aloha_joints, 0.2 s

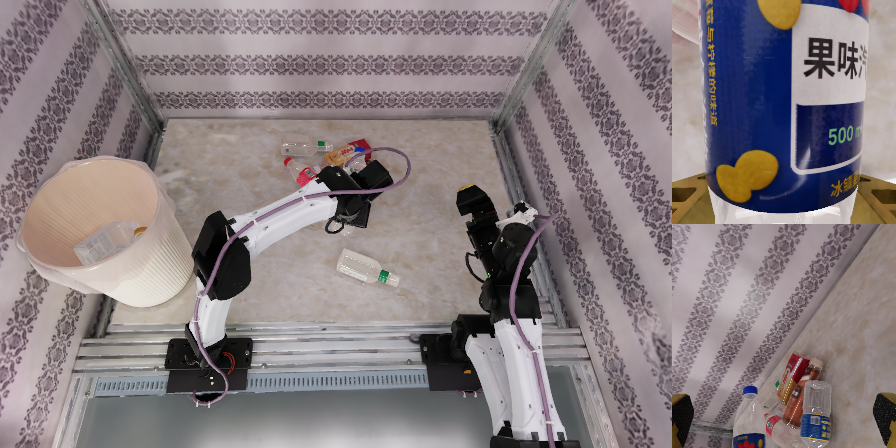R joints -1 25 29 -14 -5 60, 258 -297 263, 98 6 -18, -12 -50 -85, 93. L joints -55 113 104 -64 -18 -38, 299 -26 157, 42 -4 -91, -22 -97 -6, 53. Camera -181 25 950, 49 -3 -87, -3 -100 2
[-0.963, 1.976, 1.823, -1.122, -0.314, -0.661, 0.57, -0.026, 0.432, 0.509, -0.250, -0.095, 1.040, 1.00]

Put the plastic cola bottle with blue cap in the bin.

[-0.934, 1.784, 1.733, -1.182, -0.390, -0.708, 0.34, -0.026, 0.432, 0.509, -0.250, -0.095, 1.040, 1.00]
